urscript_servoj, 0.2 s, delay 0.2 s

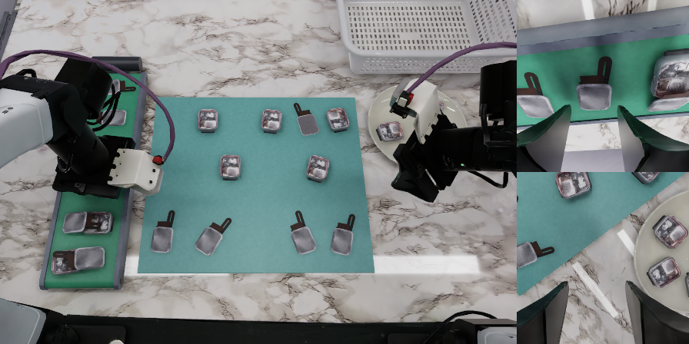R joints 1 76 52 -40 -31 -48, 279 -230 111, 34 53 -78, 83 -55 -1, 59. L joints -10 93 58 -55 3 87, 270 290 51, -1 -3 -100, -99 11 1, 49. Camera 7 3 704, 40 0 -92, 2 -100 1
servoj([0.0204, 1.3300, 0.9037, -0.7046, -0.5428, -0.8295]) # right
rq_move(87) # right
servoj([-0.1819, 1.6234, 1.0123, -0.9583, 0.0457, 1.5106]) # left
rq_move(115) # left

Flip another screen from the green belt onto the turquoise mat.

rq_move(83) # right
servoj([-0.1769, 1.6324, 1.0120, -0.9512, 0.0131, 1.5156]) # left
rq_move(117) # left
